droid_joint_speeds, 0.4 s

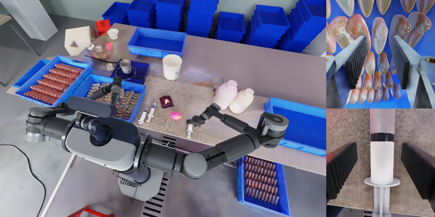R joints 5 36 -26 -108 77 53 58, 410 -391 45, 23 14 -96, 3 -99 -14, 51. L joints -126 -89 148 -108 -35 143 15, 395 287 95, -8 33 -94, -100 -5 7, 29. Camera -135 -289 1122, 50 13 -85, 26 -96 1

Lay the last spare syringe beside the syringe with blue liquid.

[-0.06, 0.05, -0.11, 0.08, -0.05, -0.17, 0.05, 0.31, 0.00, 0.00, 0.00, 0.00, 0.00, 0.00, 0.00, 0.61]
